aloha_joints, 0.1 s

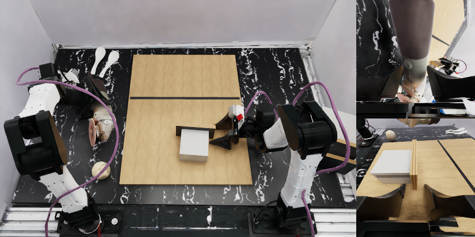R joints 10 114 32 54 -74 -26, 303 -101 32, 9 99 -13, 100 -9 -1, 54. L joints 17 101 73 -42 36 -17, 370 304 103, 43 -49 -76, 31 -71 63, 71. Camera -185 28 953, 51 0 -86, 0 -100 0
[0.293, 1.766, 1.267, -0.730, 0.632, -0.295, 0.78, 0.183, 1.996, 0.559, 0.943, -1.297, -0.449, 0.60]

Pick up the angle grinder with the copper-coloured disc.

[0.295, 1.793, 1.219, -0.658, 0.637, -0.289, 0.32, 0.183, 1.996, 0.559, 0.943, -1.297, -0.449, 0.60]
